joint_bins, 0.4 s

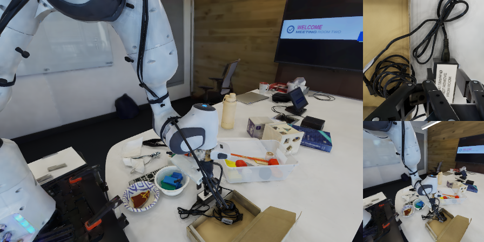R joints -23 40 1 -125 -10 166 -12, 503 -192 93, 0 -2 -100, 4 100 -2, 37. Camera 127 -515 636, 58 68 -45, 76 -65 -1

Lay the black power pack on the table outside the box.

123 116 133 124 130 119 125 105
